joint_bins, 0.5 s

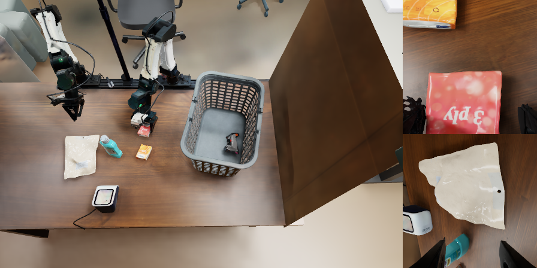R joints 21 61 35 -24 13 105, 288 -181 139, 66 1 -75, -75 -1 -66, 45. L joints -28 89 28 4 -8 -11, 294 118 25, 54 -15 -83, -26 -97 0, 78. Camera 919 392 1192, -45 1 -89, 0 100 1

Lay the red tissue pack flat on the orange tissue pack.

128 128 128 128 128 128 111 129 128 127 129 129 129 163
